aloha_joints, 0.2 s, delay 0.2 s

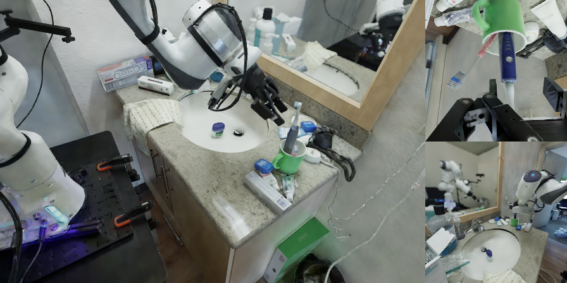R joints -19 10 10 -129 -89 150 117, 613 -152 181, 47 -57 -67, 76 65 -1, 58. Camera 177 -518 597, 37 62 -70, 87 -50 1
[-0.327, 0.182, 0.174, -2.254, -1.559, 2.614, 2.043, 0.66]

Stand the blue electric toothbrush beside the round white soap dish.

[-0.367, 0.274, 0.130, -2.203, -1.774, 2.725, 2.138, 0.66]
